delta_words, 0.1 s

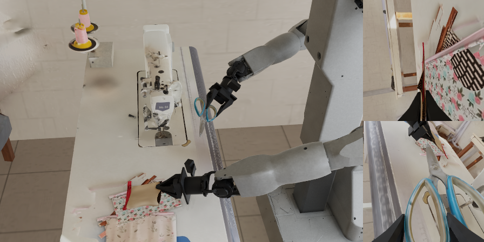R 118 1040 1346, -48 30 -83, -79 -55 26, 46. L -70 1083 997, -95 26 18, 25 97 -4, 6. Base. Camera 1129, 0 63 78, 100 0 0

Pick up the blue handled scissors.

R up 2 near 1 tipaway 0 close 16 L close 6 B500500500
